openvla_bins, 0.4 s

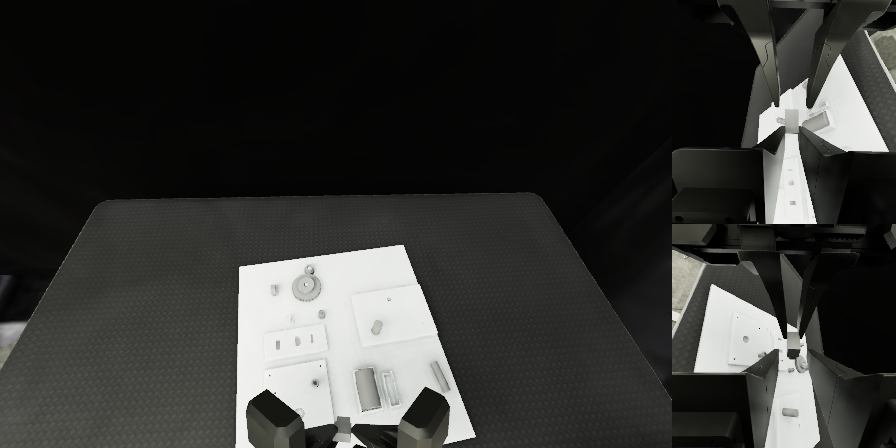R 30 253 349, -76 -13 63, -2 -98 -21, 25. L -9 251 355, 67 -17 73, 2 98 21, 10. Camera 602, 3 -62 -79

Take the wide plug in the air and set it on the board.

124 127 132 128 128 128 76 128 128 128 128 128 128 21
